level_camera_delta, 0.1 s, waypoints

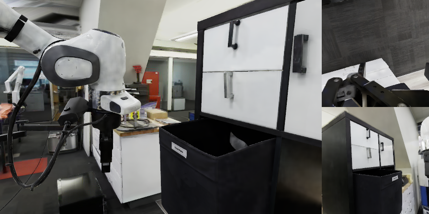R -151 239 533, -8 98 17, -24 -18 95, 88. Camera 539, 0 15 99, 100 -1 0

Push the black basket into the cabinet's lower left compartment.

R562528491501486472500
